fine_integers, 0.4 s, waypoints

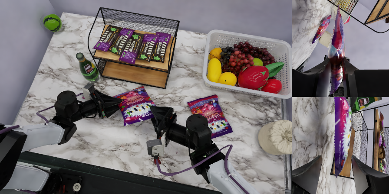R 294 -18 130, 25 92 -31, 49 16 86, 55. L 328 113 106, 61 -74 -27, 52 12 84, 19. Camera 134 -29 779, 32 7 -94, 18 -98 -1
29380,-1802,13003,-8516,-23096,-17746,5505,32756,11275,10573,15310,10362,1269,1865

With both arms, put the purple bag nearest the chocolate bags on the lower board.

29989,-686,13406,-8397,-22959,-18162,0,32795,11280,10662,15311,10350,1280,0
